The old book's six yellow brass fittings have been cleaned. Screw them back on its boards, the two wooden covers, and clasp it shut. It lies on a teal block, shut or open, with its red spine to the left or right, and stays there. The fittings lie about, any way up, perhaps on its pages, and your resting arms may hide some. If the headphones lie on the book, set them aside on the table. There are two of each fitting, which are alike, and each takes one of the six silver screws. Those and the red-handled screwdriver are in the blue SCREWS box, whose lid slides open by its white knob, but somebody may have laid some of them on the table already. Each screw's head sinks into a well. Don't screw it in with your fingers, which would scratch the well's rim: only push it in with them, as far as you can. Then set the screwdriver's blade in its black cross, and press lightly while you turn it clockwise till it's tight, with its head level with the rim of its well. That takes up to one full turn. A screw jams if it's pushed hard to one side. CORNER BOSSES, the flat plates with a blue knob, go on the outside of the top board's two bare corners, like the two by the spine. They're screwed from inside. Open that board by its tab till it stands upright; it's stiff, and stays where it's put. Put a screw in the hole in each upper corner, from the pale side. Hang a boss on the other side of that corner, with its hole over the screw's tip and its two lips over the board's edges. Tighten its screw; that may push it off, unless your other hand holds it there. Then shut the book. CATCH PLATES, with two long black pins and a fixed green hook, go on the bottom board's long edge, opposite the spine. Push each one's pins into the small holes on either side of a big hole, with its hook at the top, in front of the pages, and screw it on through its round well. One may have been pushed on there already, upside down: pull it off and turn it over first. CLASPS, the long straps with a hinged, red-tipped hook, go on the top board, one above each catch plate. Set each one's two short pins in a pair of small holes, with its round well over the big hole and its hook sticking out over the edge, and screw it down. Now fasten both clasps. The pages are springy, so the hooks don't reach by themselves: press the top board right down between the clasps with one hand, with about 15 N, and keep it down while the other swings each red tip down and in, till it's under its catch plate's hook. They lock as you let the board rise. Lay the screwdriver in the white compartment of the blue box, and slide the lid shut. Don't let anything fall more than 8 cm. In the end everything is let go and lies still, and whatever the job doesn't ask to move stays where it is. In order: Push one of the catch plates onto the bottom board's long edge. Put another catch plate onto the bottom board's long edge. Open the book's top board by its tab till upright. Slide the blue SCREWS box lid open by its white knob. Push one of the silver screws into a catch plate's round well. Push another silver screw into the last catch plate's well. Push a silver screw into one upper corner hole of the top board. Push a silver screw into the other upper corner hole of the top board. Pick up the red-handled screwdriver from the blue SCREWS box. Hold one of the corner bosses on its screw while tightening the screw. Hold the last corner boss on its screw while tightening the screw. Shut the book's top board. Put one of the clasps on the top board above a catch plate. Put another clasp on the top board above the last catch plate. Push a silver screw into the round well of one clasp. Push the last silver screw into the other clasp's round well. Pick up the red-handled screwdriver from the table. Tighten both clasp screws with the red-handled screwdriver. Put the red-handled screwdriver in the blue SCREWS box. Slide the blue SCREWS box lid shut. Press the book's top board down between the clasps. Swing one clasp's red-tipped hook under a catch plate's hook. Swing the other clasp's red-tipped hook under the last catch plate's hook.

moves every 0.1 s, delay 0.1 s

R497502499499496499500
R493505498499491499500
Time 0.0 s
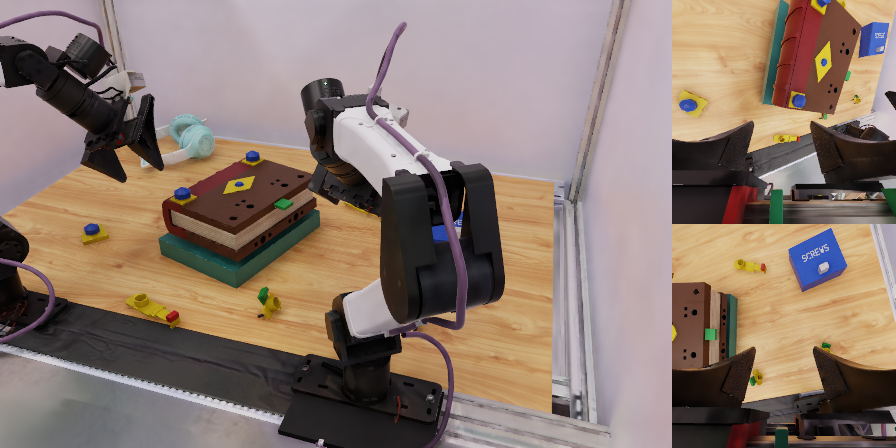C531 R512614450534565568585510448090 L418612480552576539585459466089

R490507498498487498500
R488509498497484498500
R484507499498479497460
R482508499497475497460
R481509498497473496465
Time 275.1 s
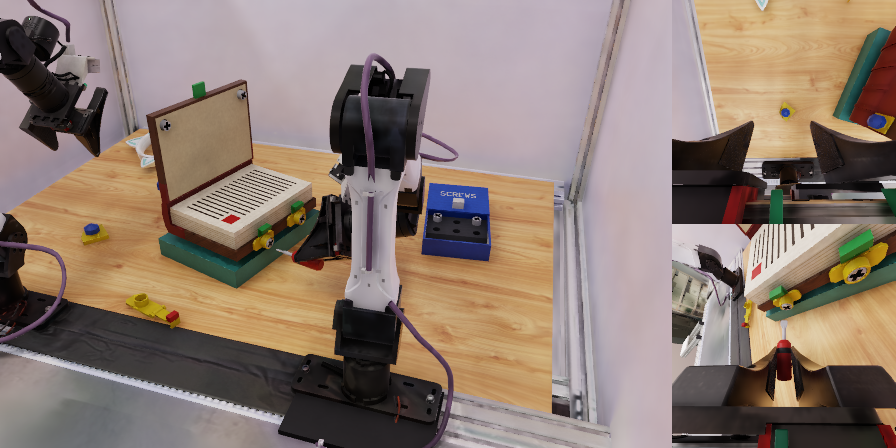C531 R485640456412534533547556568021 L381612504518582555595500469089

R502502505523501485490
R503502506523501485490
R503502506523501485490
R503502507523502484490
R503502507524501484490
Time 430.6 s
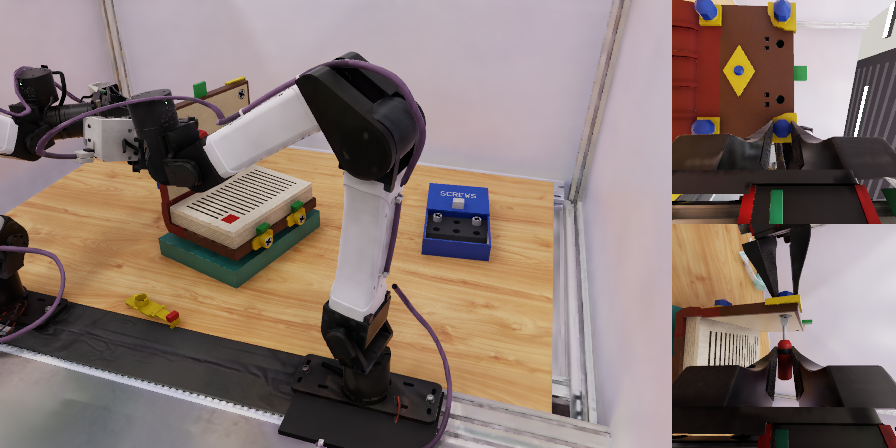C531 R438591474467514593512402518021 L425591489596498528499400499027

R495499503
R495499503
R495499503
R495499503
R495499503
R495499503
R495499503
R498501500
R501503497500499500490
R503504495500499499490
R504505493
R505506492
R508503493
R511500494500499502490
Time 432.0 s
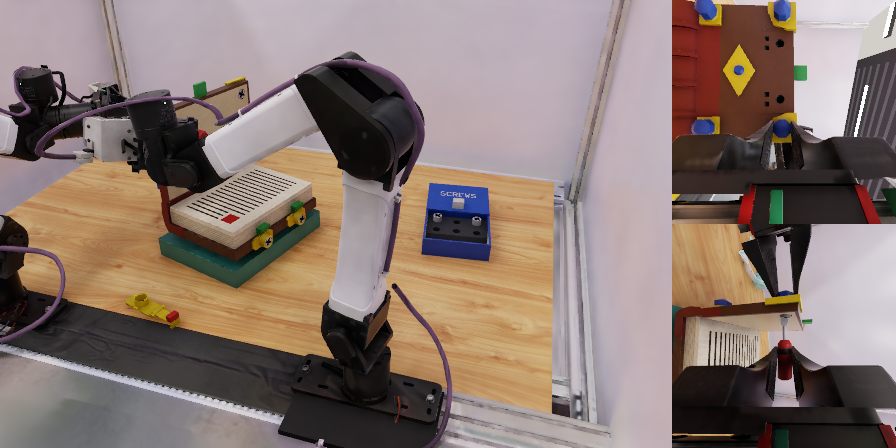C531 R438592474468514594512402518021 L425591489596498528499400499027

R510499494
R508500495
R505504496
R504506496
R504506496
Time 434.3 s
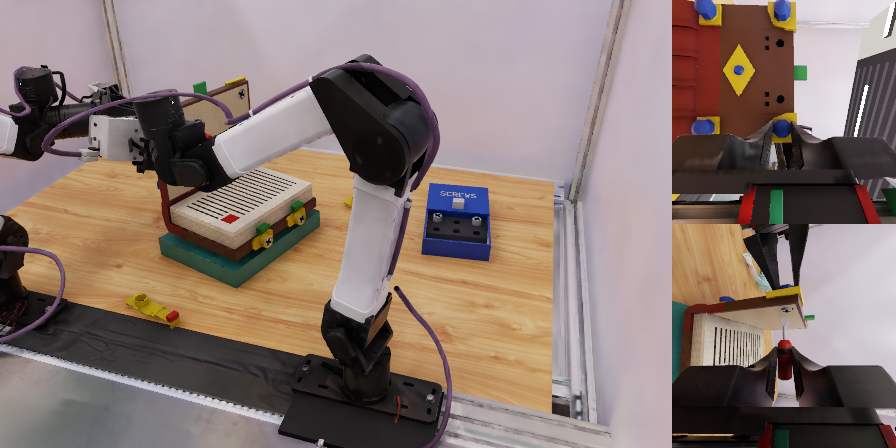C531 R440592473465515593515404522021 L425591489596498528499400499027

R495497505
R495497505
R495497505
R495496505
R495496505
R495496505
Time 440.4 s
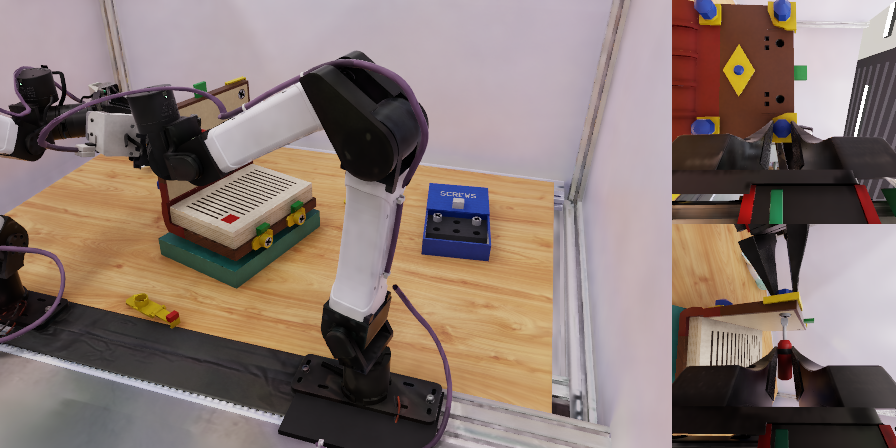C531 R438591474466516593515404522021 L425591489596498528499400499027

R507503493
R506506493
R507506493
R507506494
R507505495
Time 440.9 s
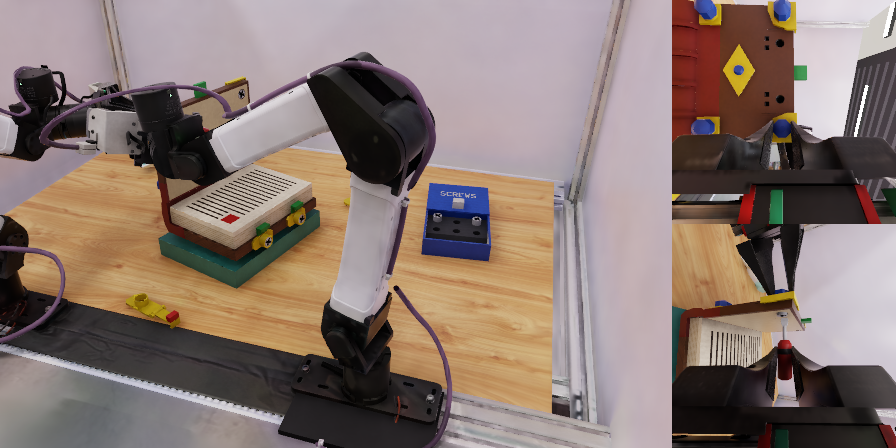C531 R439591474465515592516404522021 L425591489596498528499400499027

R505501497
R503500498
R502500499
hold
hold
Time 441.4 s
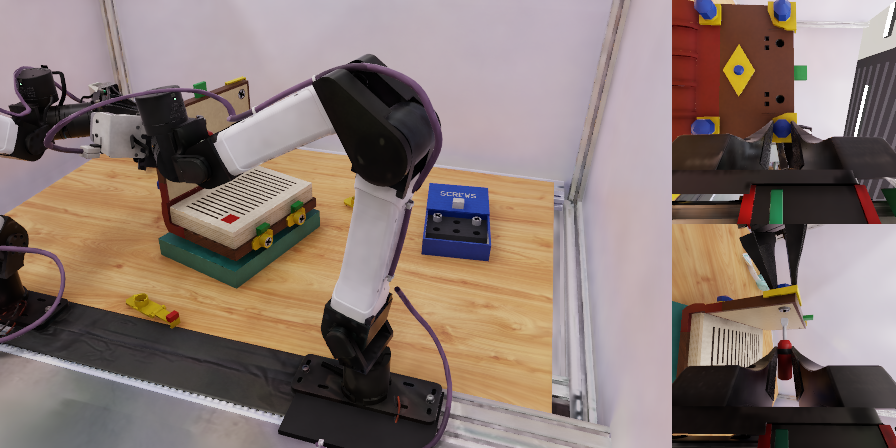C531 R440591473465516592515404522021 L425591489596498528499400499027

hold
hold
hold
hold
hold
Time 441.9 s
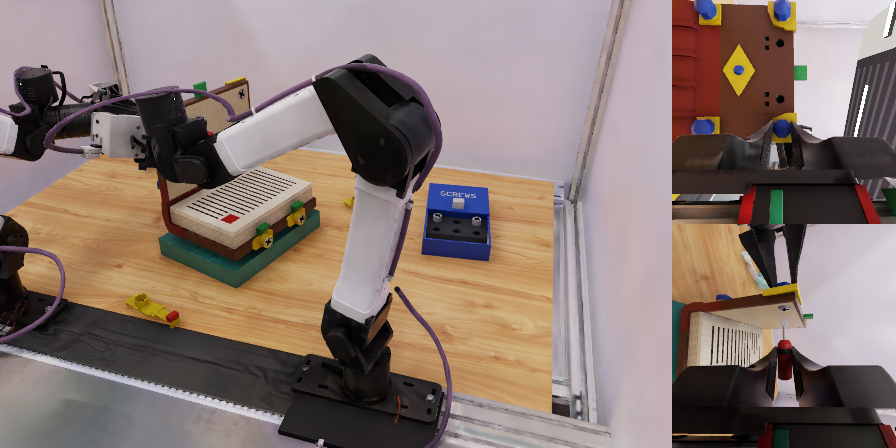C531 R441591473466515593516404522021 L425591489596498528499400499027

R499502499501501497490
R499504499503502495490
R498502501503502496490
R496500505502501499490
R496500507
R495501506
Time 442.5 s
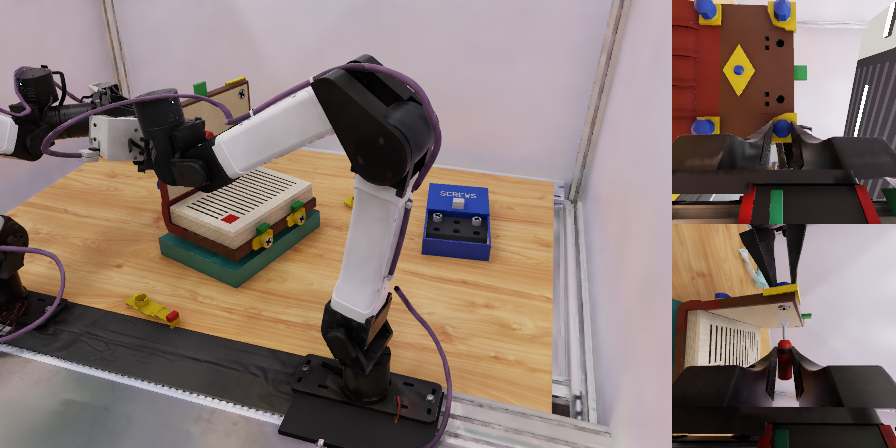C531 R440591472467514593513403519021 L425591489596498528499400499027

R495500505
R494500505
R495499506
R495499506
R494498506
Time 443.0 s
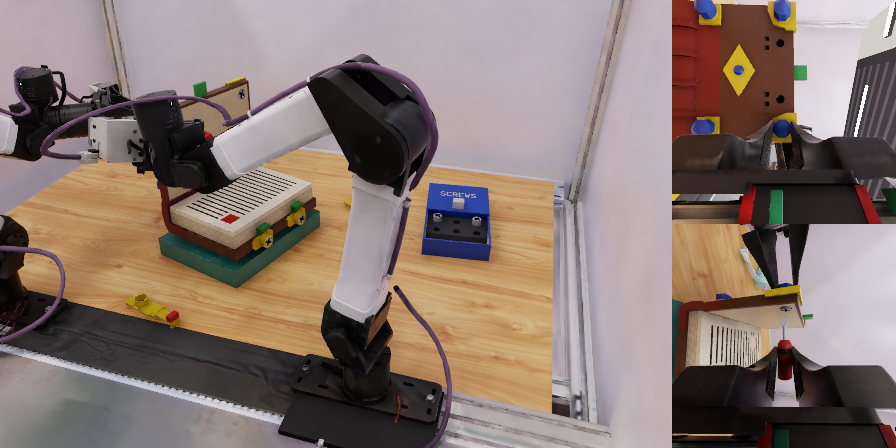C531 R440592473467514593513403519021 L425591489596498528499400499027

R493498505
R493497505
R493496506
R494495506
R494495506
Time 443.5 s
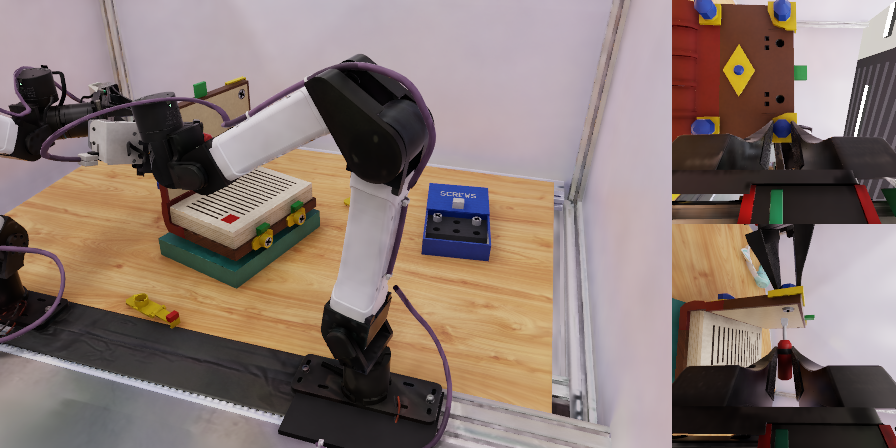C531 R440592473467515593512403520021 L425591489596498528499400499027

R494494505
R494494504
R497495503
R499497502
hold
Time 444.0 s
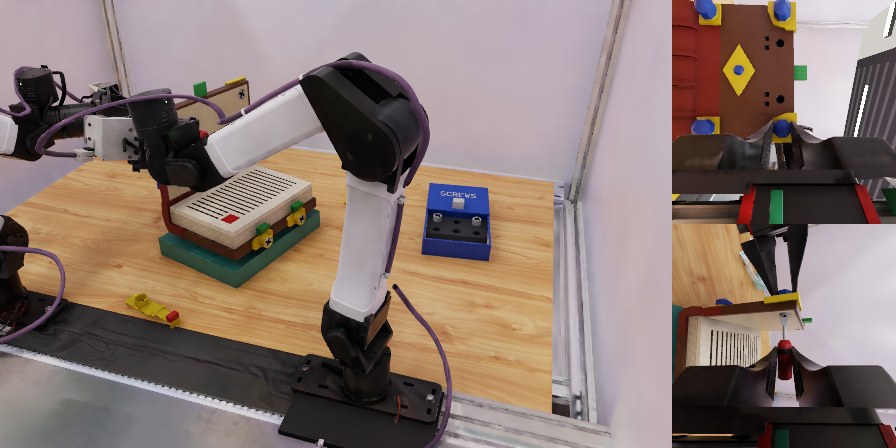C531 R438591474467514593514403519021 L425591489596498528499400499027

hold
hold
R500501501
hold
hold
R500501501
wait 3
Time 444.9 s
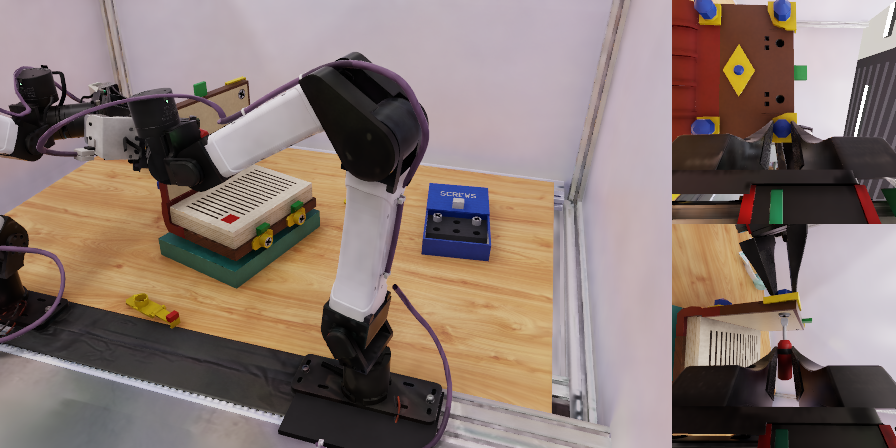C531 R438591474467514593514403519021 L425591489596498528499400499027

hold
hold
hold
R500500501
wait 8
R499500501
hold
R498500501
hold
hold
R497500501
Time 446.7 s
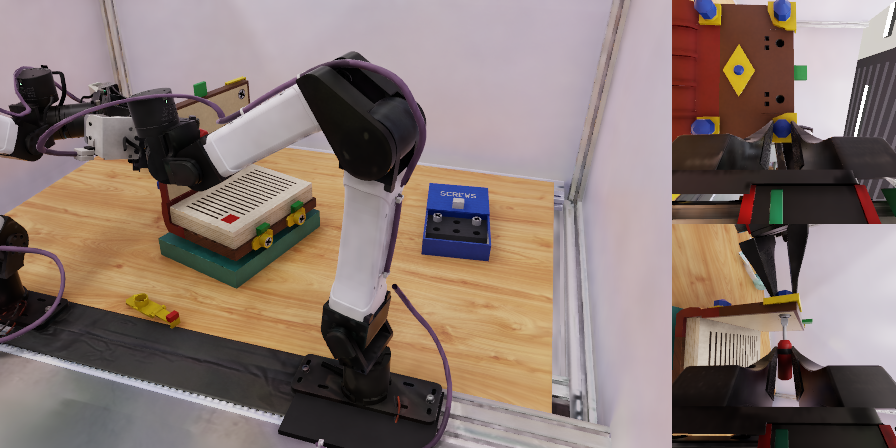C531 R438591475467514594514403519021 L425591489596498528499400499027

R496500502
R495500502
R494499503
R493499502
R493499501
R493499500500497500490
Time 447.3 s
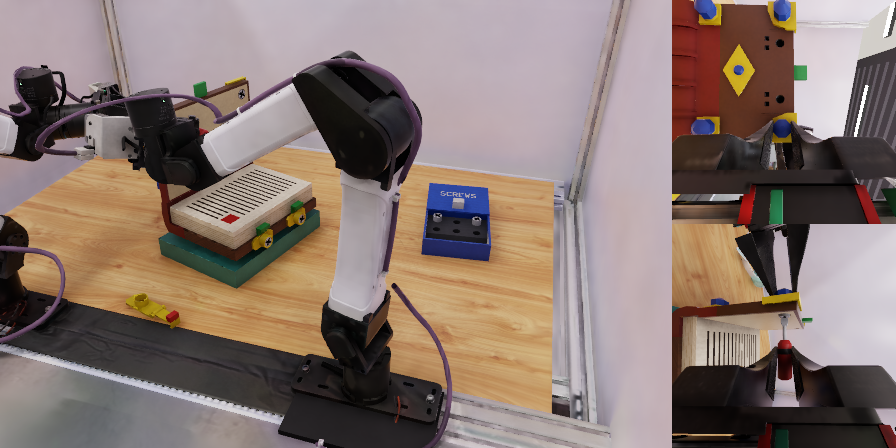C531 R438591476470514594513403518021 L425591489596498528499400499027

R493499500500497500490
R493499500500496501490
R493499500500497501490
R493499500500497501490
R493499500500497501490
R497502497500498500490
R500504495
R502505494499499499490
R505507492
R506508491499500498490
R507504490499498500490
R508499489500496501490
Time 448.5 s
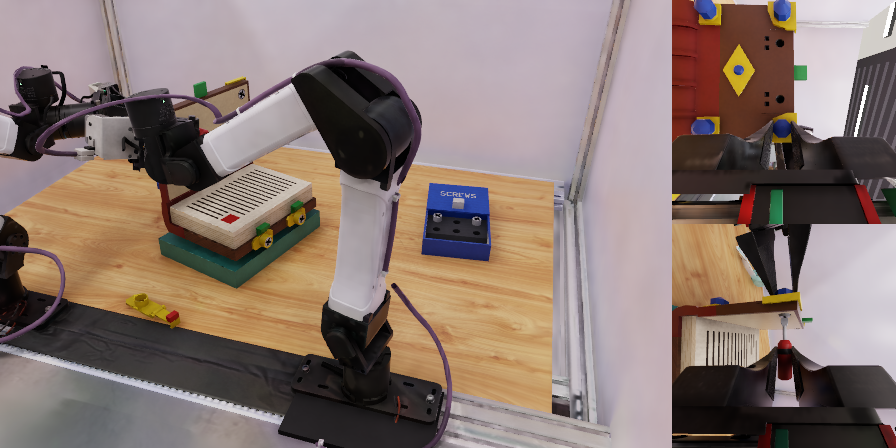C531 R438592475470514594513403518021 L425591489596498528499400499027

R508499490500497501490
R507499490
R505504492
R505507493
R506507494
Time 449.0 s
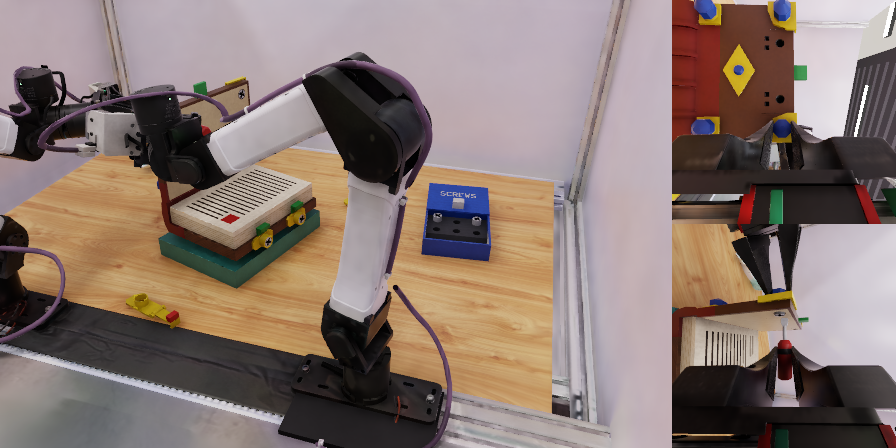C531 R439589474467512594515403518021 L425591489596498528499400499027

R506507494
R506506495
R504503496
R502501498
hold
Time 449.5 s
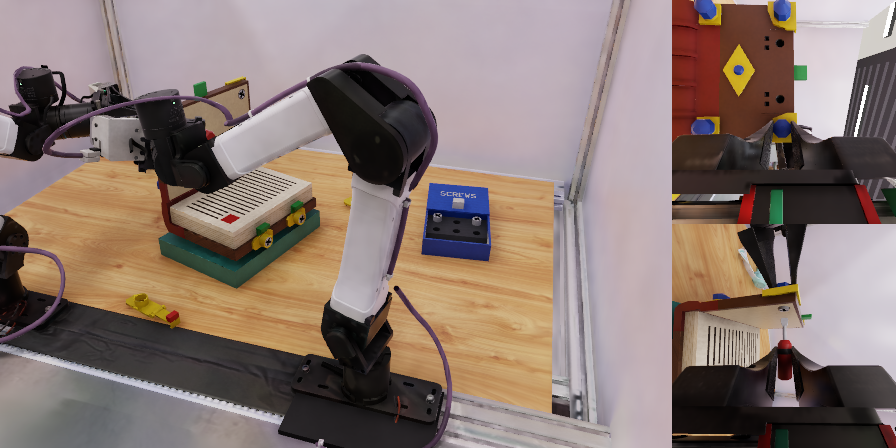C531 R440591473467513594514403518021 L425591489596498528499400499027

R500502499
R500502499
hold
hold
hold
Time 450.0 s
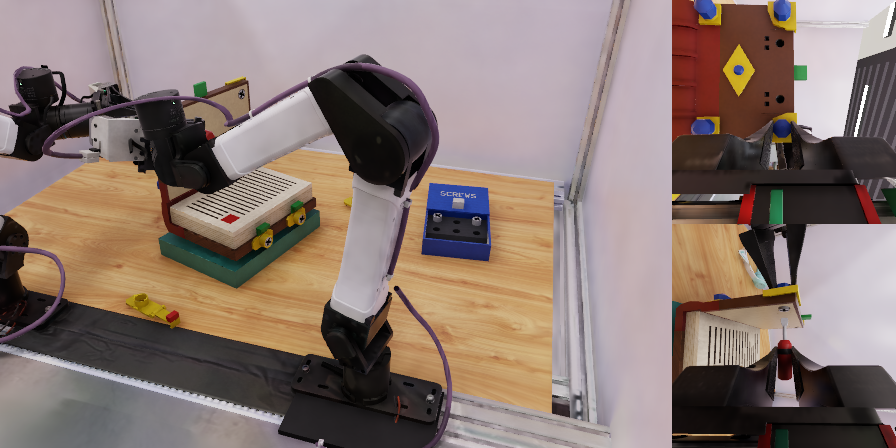C531 R440591473467514593513403519021 L425591489596498528499400499027

hold
R498501501
R496500502
R496500502
R496500503
R495499503
R495499504
R496499505
R496499505
R496498506
R496498506
R495498506
R494498505
R494497506
R494497506
R494496506
R494495505
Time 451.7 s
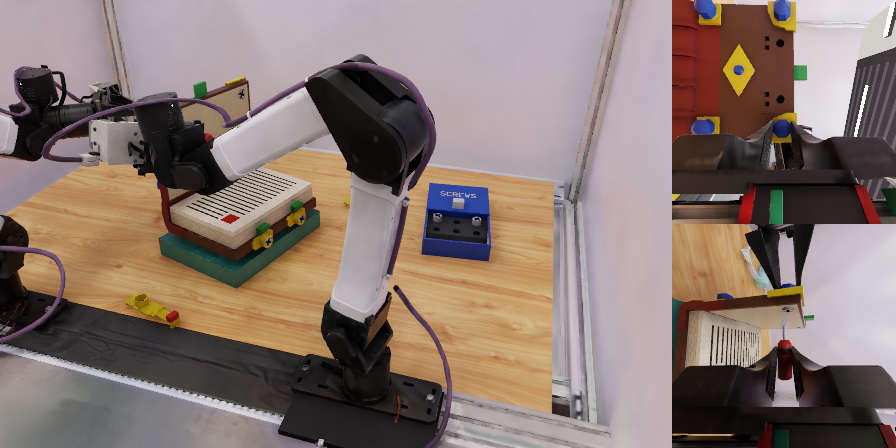C531 R440592473467515593512403519021 L425591489596498528499400499027

R495494505
R496494505
R497496503
R498498501
hold
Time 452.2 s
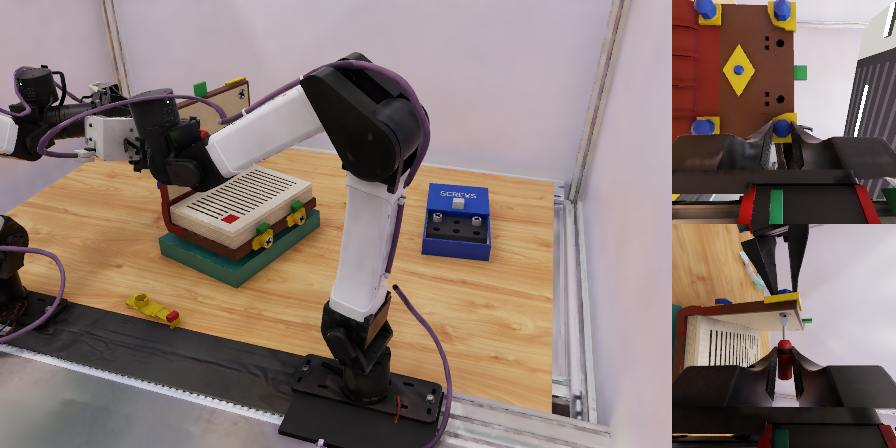C531 R438591474467514593513403519021 L425591489596498528499400499027

hold
hold
hold
R500500501
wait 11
R500500501
hold
hold
hold
hold
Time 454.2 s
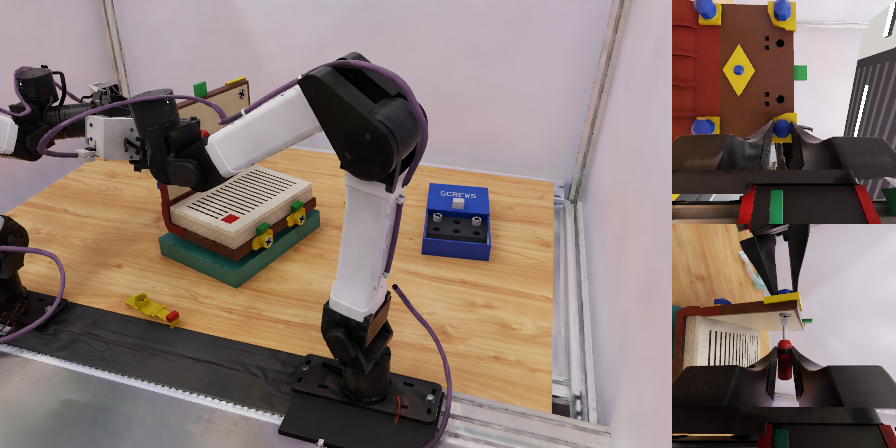C531 R438591474467514593513403519021 L425591489596498528499400499027

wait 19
R499500500
hold
R498500501
R498501501
R497501501
R497500502500500501490
R496501503499500500490
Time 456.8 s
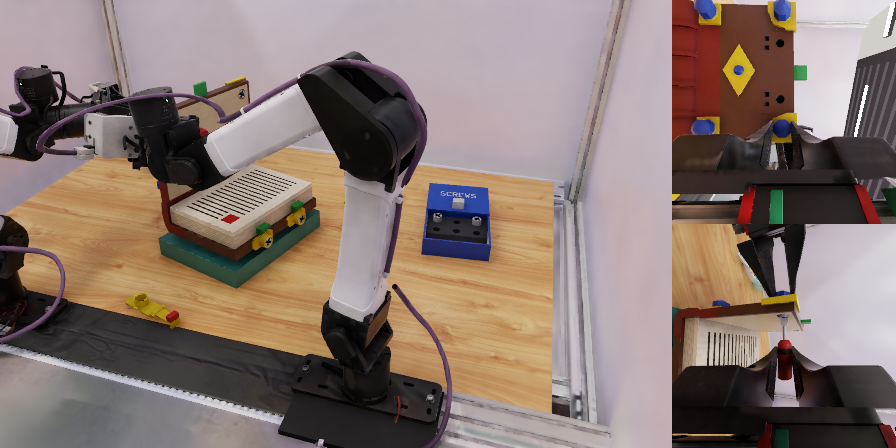C531 R438591475467513594514403518021 L425591489596498528499400499027

R494502503
R494502503
R494502502
R493502501
R493501501
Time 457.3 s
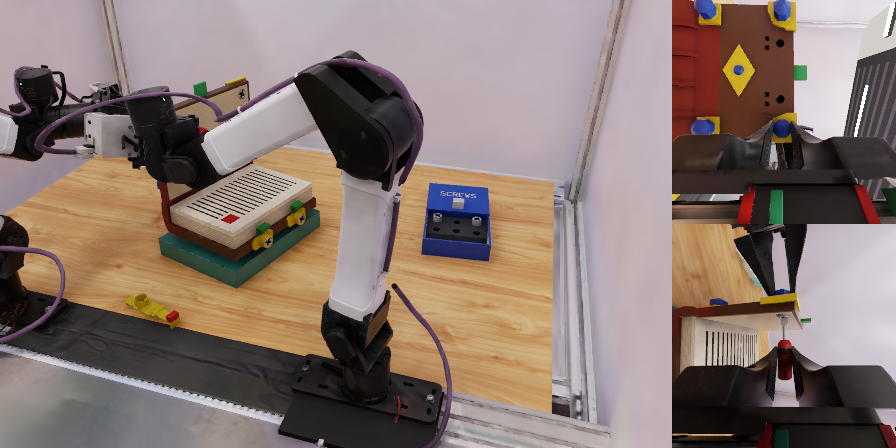C531 R438591475470514594513403518021 L425591489596498528499400499027

R493501501
R493501501
R493502501
R493501501
R497503498499498500490
R500504496
R502505495499499499490
R504506493
R507507491499500498490
R507505490499498500490
R508502489500497501490
R507502490500497502490
R505502492500497501490
R503504493
R502505494
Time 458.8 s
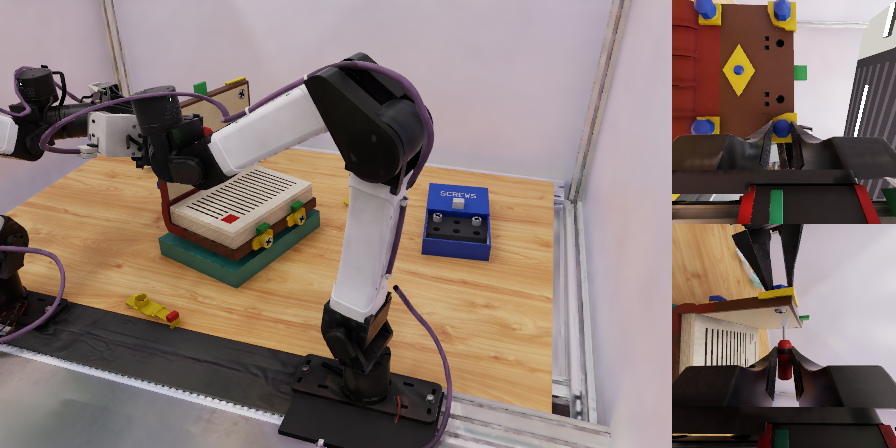C531 R440590474468513594514403518021 L425591489596498528499400499027

R502505494
R503505494
R503504495
R502501497
R500499498
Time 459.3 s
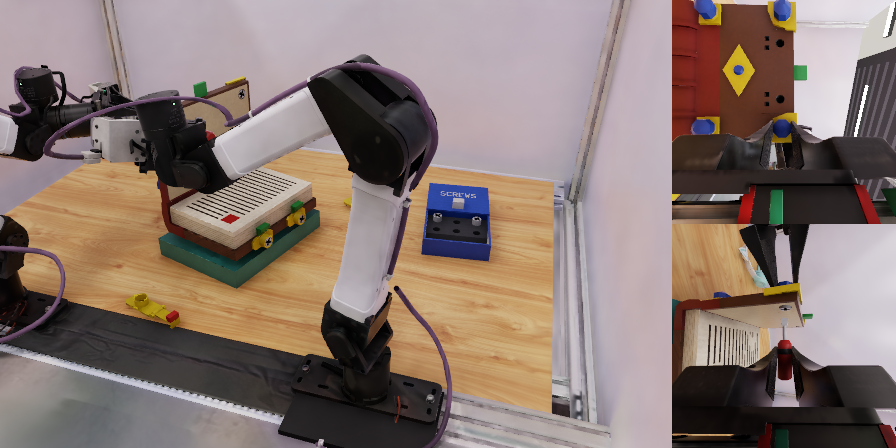C531 R441591473467514594513403519021 L425591489596498528499400499027

hold
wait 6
R497500499500499499490
R495500497500497498490
R495500500500498499490
R497501504
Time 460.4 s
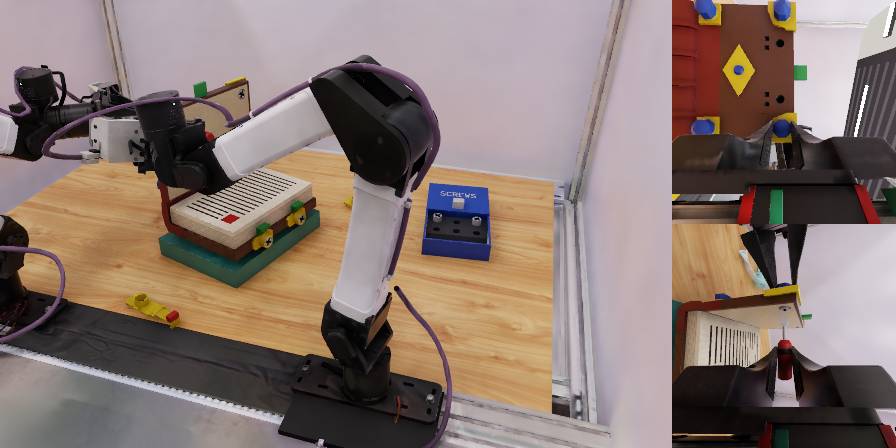C531 R440591472466513593513403519021 L425591489596498528499400499027

R499500505
R499500506
R498500505
R497500505
R497500505
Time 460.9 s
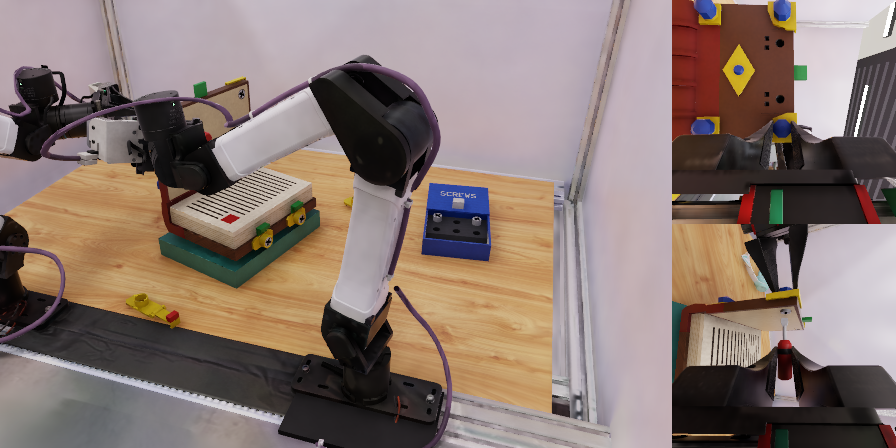C531 R439591472464513592513403519021 L425591489596498528499400499027

R497500505
R497500506
R496500506
R496500506
R496499506
R497496506
R498495505
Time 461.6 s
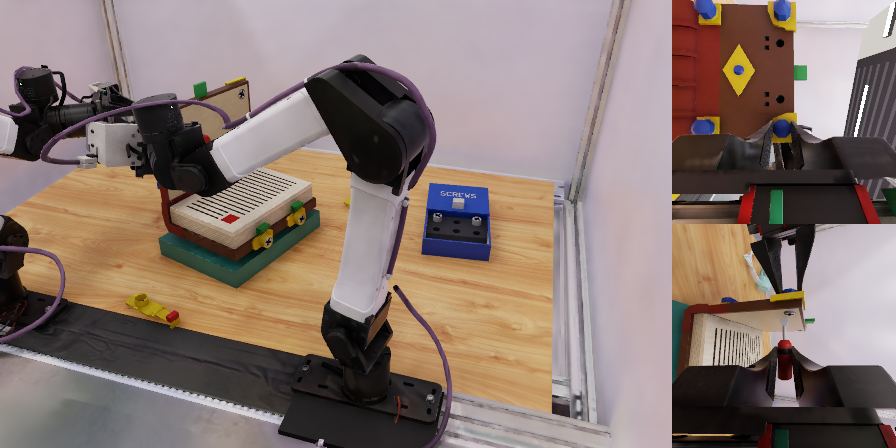C531 R438593472464514592512403520021 L425591489596498528499400499027

R498494505
R498494505
R499495505
R500497504
R501499503
hold
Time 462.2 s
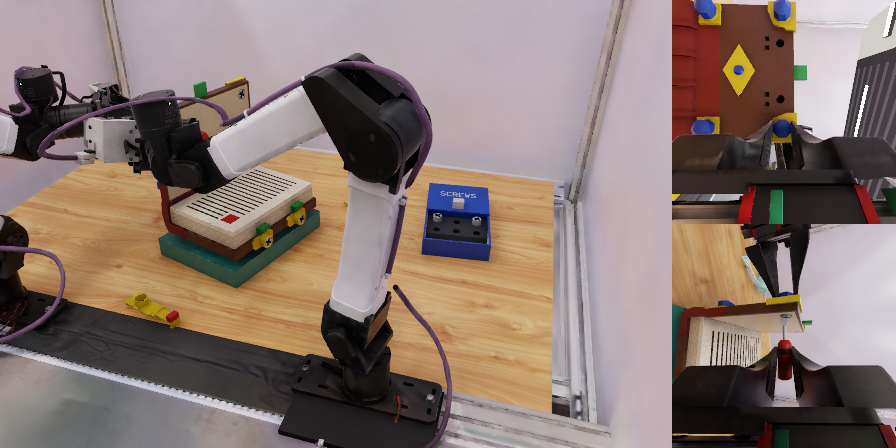C531 R438591474464514592512403519021 L425591489596498528499400499027

hold
hold
hold
hold
hold
hold
hold
R501501500
hold
hold
R500501500
hold
R500501501
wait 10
R499500500
R497500499
R497500499
R497499499
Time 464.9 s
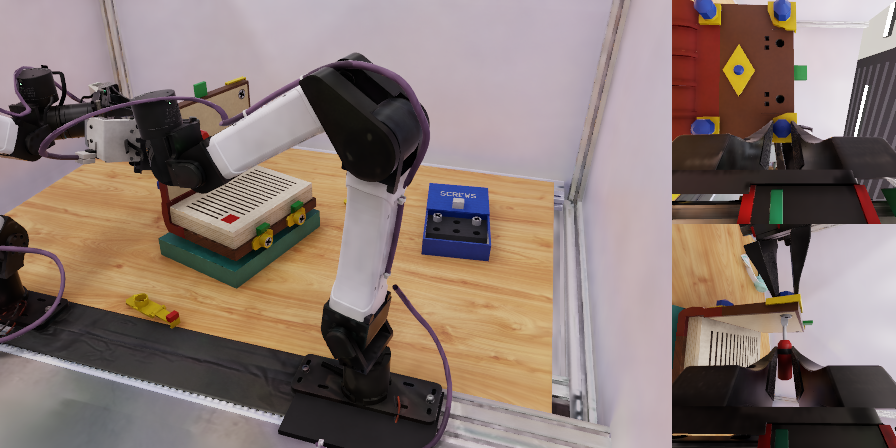C531 R438592474465514593512403519021 L425591489596498528499400499027

R495498499
R493498500
R493498501
R495500503
R496500502
hold
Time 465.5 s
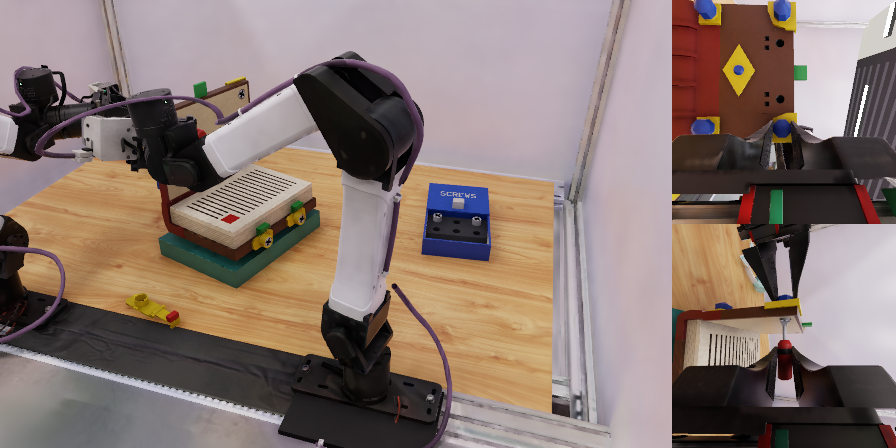C531 R437591475466513593512403519021 L425591489596498528499400499027

hold
hold
R500499500493500505490
R500498502486499509490
R500499502480499513490
R500500501477498516490
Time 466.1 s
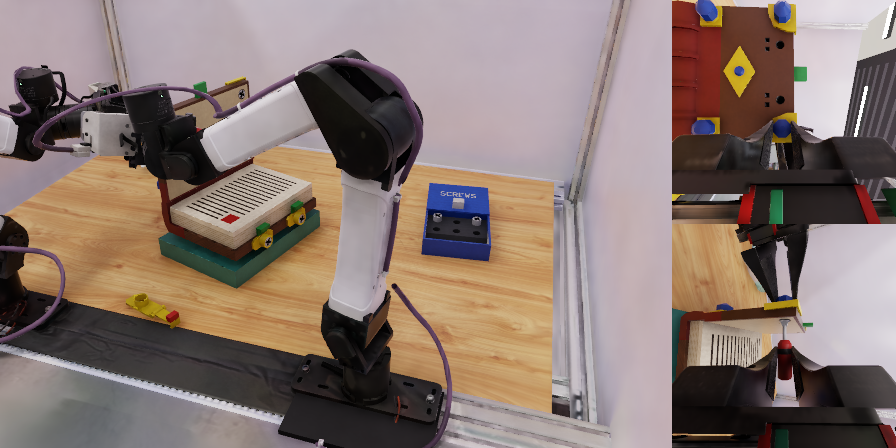C531 R436591475466518592515404524021 L425591489596498529499400499027

R500500500476498519490
R501500499475499520490
R501502499475499520490 L500499498
R500504498474500520490 L500499498
R500504498474500520490
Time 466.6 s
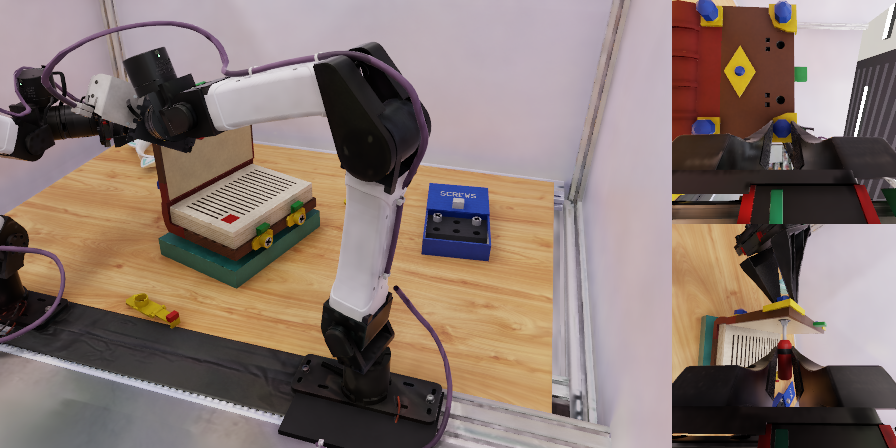C531 R436590476460537584531420551021 L425591489596499529499400499027

R500505497474501519490
R499505497474501518490
R498506497474501518490
R498506497474500518490
R498506497474500518490
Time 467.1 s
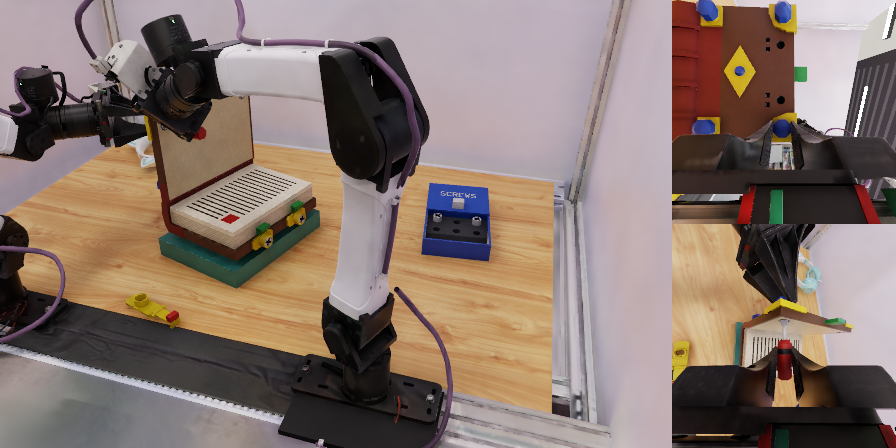C531 R437590476450551570545446571021 L425591489596499529499400499027

R497506497474500517490
R497506497474501517490
R497506497474501516490
R496506496474500516490
R496506496474500516490
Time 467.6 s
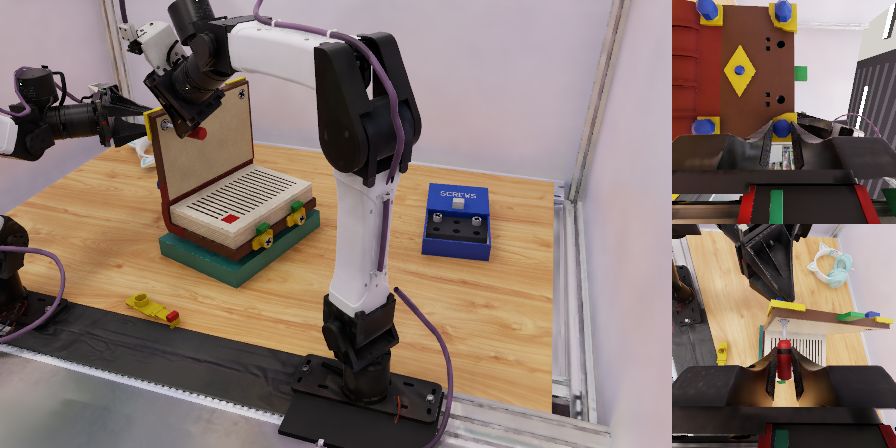C531 R437590476440557556552475581021 L425591489596499529499400500027

R496506496474500516490
R495506496474500517490
R495506496474500516490
R496506496474500516490
R495505496474500516490
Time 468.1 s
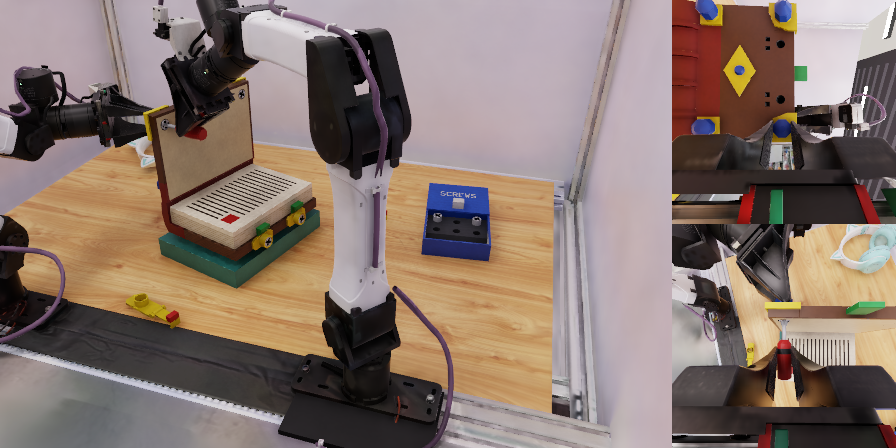C531 R437591477429558540554509584021 L425591489596499529499400499027

R495505497474500516490
R495505497474500516490
R494505498474499516490
R494504498475499516490
R494506498474499516490
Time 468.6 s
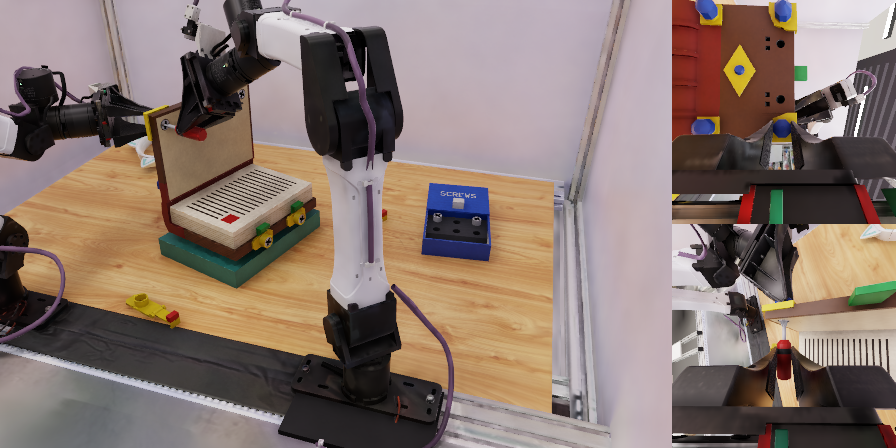C531 R437591477417552522548545575021 L425591489596499528499400499027

R495509497474499515490
R495510496473499515490
R495510496473499515490
R495511496473499516490
R495510496474499516490
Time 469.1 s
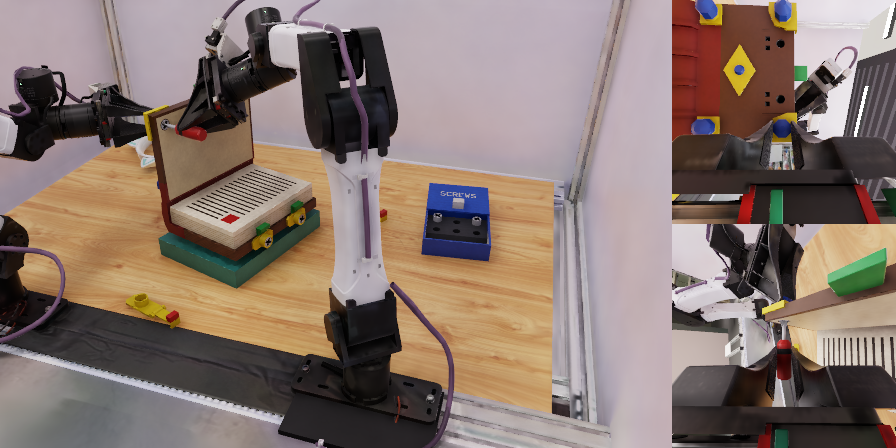C531 R437591477409541510538571559021 L425591489596499528499400499027

R495510496474499515490
R495509496473499515490
R495509496473498514490
R495509496473498514490
R495509496473499514490
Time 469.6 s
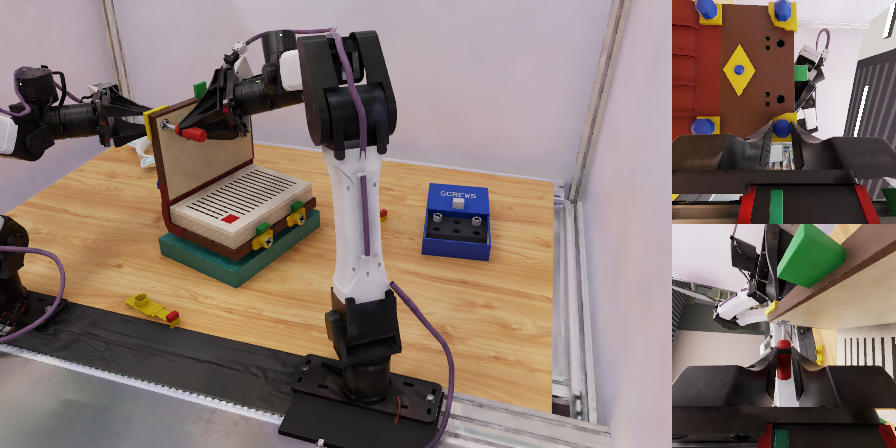C531 R437592477403523501522590537021 L425591489596499528499400499027

R495508497472500514490
R496508498472500514490
R496507499471500514490
R494503499472500514490
R492498499473500515490
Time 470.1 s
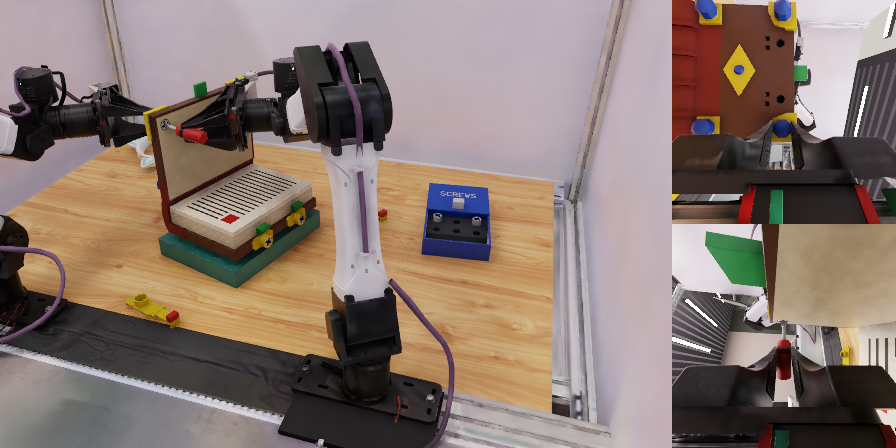C531 R437593477400503495503599513021 L425591489596499528499400499027

R492498499478501511490
R493498499483502507490
R493498499487503504490
R493498499490503503490
R500500500500500500490
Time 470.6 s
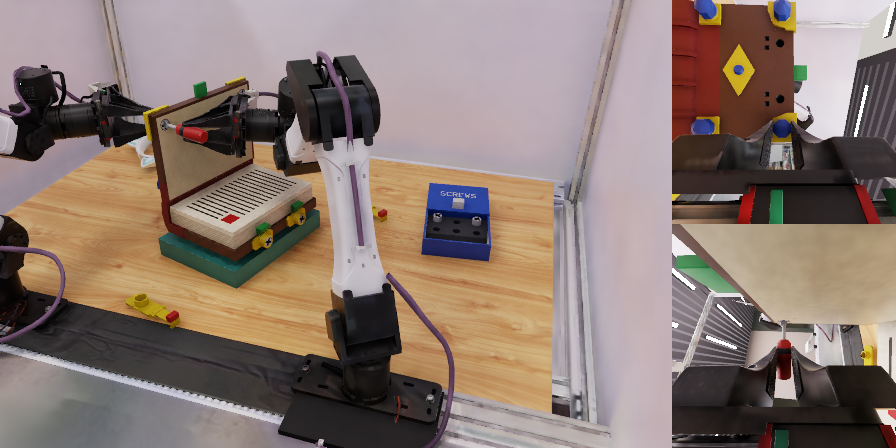C531 R437592477401493493493600497021 L425591489596498528499400499027

R500500500500500500490
hold
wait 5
R502495500505500498490
R504490501510499496490
R512492494509499496490
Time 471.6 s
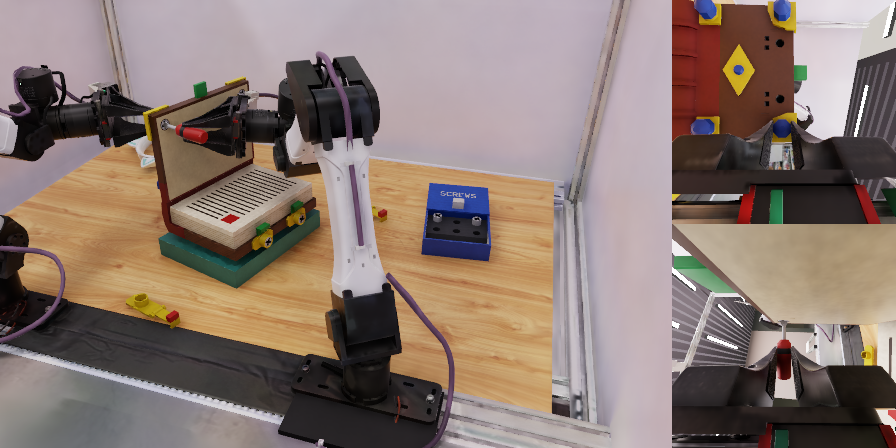C531 R437593477401494492494600499021 L425591489596498528499400499027

R520495486505499496490
R515493484509501493490
R508489484516503490490
R501489488520503487490
R499494492522503485490
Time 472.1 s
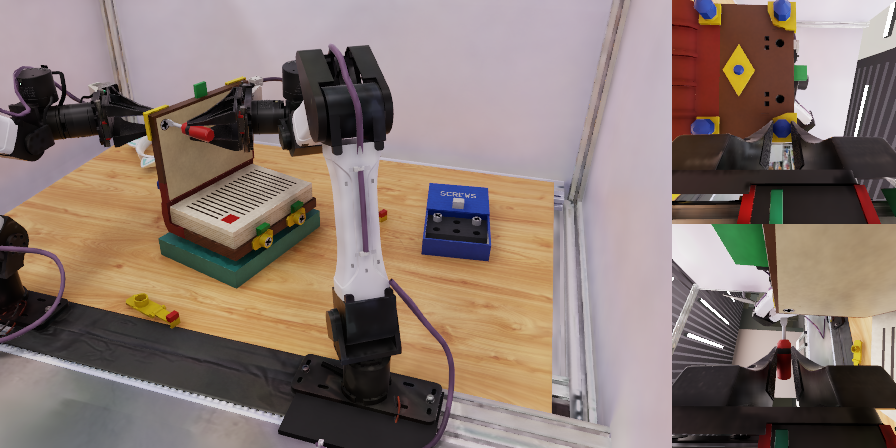C531 R441588474400502493501599514021 L425591489596498528499400499027

R500505496521504483490
R501513494520503481490
R501513490521502480490
R502509487522501480490
R503506486522500481490
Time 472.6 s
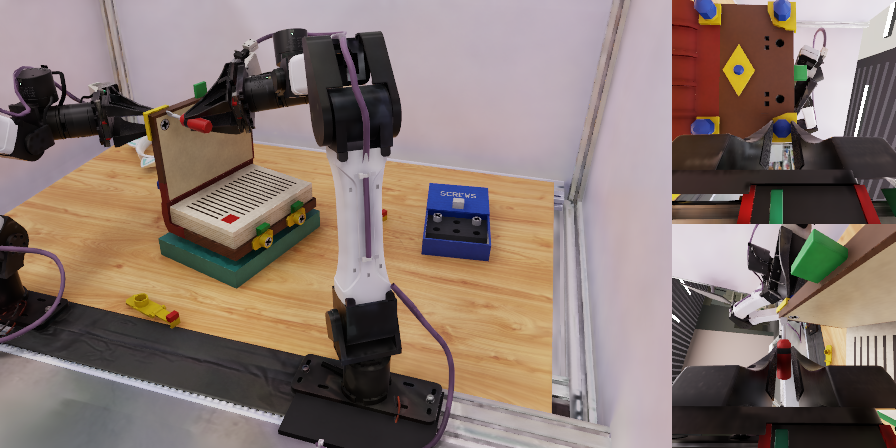C531 R440588476402521502520590540021 L425591489596498528499400499027

R504503487523500482490
R504500489524500483490
R504499490524500483490
R504496492524500484490
R504495494525500484490
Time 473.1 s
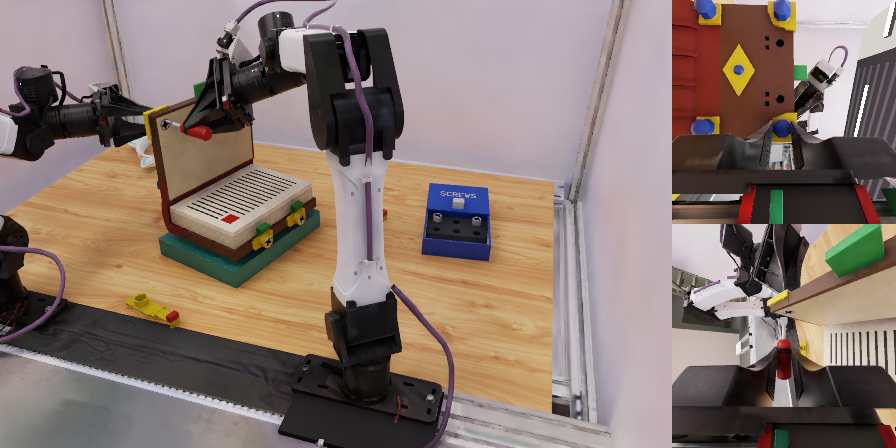C531 R440590474409540510537570561021 L425591489596498528499400499027

R504494495525500484490
R504494495525501484490
R504497495524501484490
R505502495524501484490
R505501497524501484490
